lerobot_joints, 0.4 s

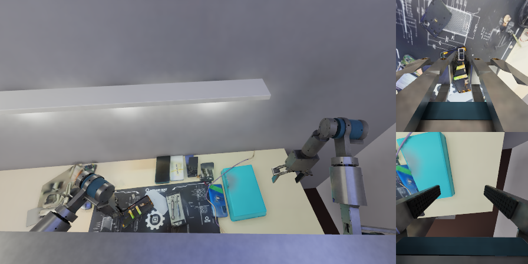R joints 124 -77 -88 -80 9 114 -6, 414 -387 192, -1 -1 -100, 1 -100 1, 92. L joints -82 -83 119 -99 -2 89 -140, 315 347 40, 0 0 -100, 93 36 0, 14. Torso joints 223. Base. Camera 55 0 958, 64 -1 -77, 1 -100 2
{"right_j1.pos": 123.9, "right_j2.pos": -77.1, "right_j3.pos": -87.8, "right_j4.pos": -79.5, "right_j5.pos": 9.5, "right_j6.pos": 114.4, "right_j7.pos": -5.7, "right_grip.pos": 99, "left_j1.pos": -82.0, "left_j2.pos": -83.3, "left_j3.pos": 118.5, "left_j4.pos": -99.4, "left_j5.pos": -1.9, "left_j6.pos": 89.2, "left_j7.pos": -140.2, "left_grip.pos": 15, "t1.pos": 222.6, "forward.pos": 0.0, "left.pos": 0.0, "turn_left.pos": 0.0}

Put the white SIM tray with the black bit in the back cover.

{"right_j1.pos": 123.9, "right_j2.pos": -77.1, "right_j3.pos": -87.8, "right_j4.pos": -79.5, "right_j5.pos": 9.5, "right_j6.pos": 114.4, "right_j7.pos": -5.7, "right_grip.pos": 99, "left_j1.pos": -81.9, "left_j2.pos": -84.3, "left_j3.pos": 119.4, "left_j4.pos": -98.6, "left_j5.pos": -0.9, "left_j6.pos": 88.8, "left_j7.pos": -140.9, "left_grip.pos": 9, "t1.pos": 222.6, "forward.pos": 0.0, "left.pos": 0.0, "turn_left.pos": 0.0}
